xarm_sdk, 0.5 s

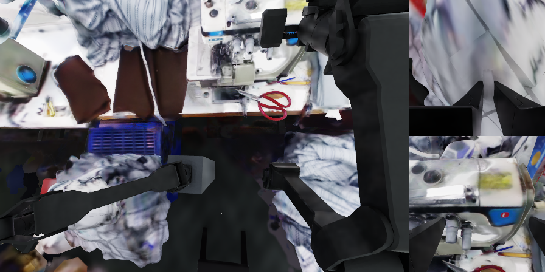R 355 -153 285, 77 2 -63, 1 -100 -2, 86. L -168 613 43, -2 12 -99, 90 -44 -7, 8. Camera 35 2 615, 18 13 -97, 4 -99 -13
right.set_servo_cartesian([354.8, -153.0, 285.4, -178.3, -50.6, -0.5])
right.set_gripper_position(849)
left.set_servo_cartesian([-167.6, 613.1, 42.7, -176.0, -5.6, 63.5])
left.set_gripper_position(76)

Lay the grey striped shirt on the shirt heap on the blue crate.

right.set_servo_cartesian([354.9, -152.9, 285.5, -178.3, -50.7, -0.5])
right.set_gripper_position(850)
left.set_servo_cartesian([-201.7, 604.9, 27.4, -175.8, -4.8, 63.8])
left.set_gripper_position(0)
